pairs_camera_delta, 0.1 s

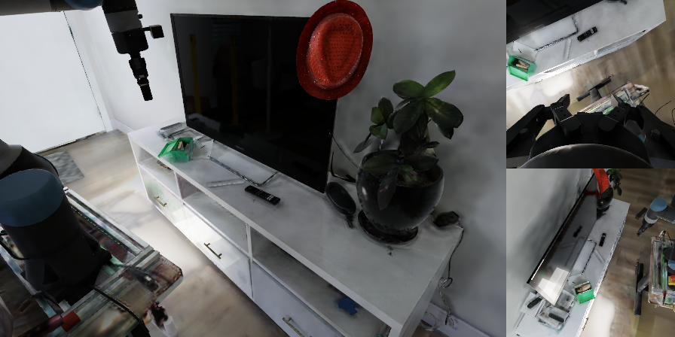R -284 -201 757, 12 85 52, 36 45 -82, 85. Camera 882, -5 -85 -53

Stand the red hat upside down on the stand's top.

position x=+43 y=-14 z=+13 rotation rx=+0.2 ry=+2.3 rz=-5.6
